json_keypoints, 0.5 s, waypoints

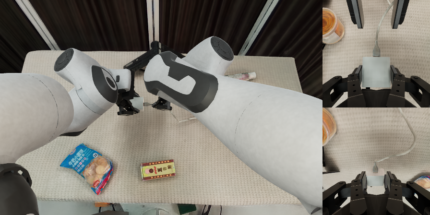R 487 26 150, -2 46 -89, -100 -5 0, 40. L 485 104 98, 4 -45 -89, -100 -7 -1, 47. Camera 177 -4 869, 36 2 -93, 6 -100 1
{"right": {"points": [490.0, -29.5, 256.4, 517.0, 27.6, 150.1, 457.3, 24.5, 150.1]}, "left": {"points": [479.5, 157.0, 204.9, 451.3, 101.3, 97.1, 517.7, 105.8, 98.0]}}

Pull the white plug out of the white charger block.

{"right": {"points": [493.8, -24.4, 248.0, 520.8, 34.0, 142.4, 461.0, 30.7, 142.2]}, "left": {"points": [484.6, 161.4, 203.7, 473.3, 107.4, 96.3, 499.7, 108.9, 96.1]}}
